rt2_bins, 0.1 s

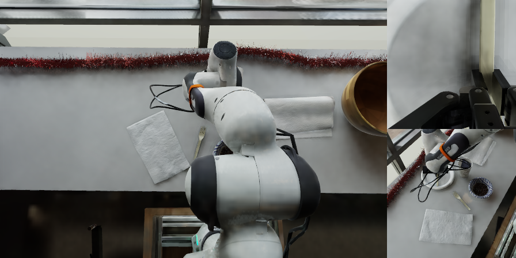R 613 -12 19, 0 0 -100, 82 57 0, 12. Camera 265 83 940, 19 0 -98, -1 -100 0

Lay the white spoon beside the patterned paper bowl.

0 126 126 141 128 128 128 255
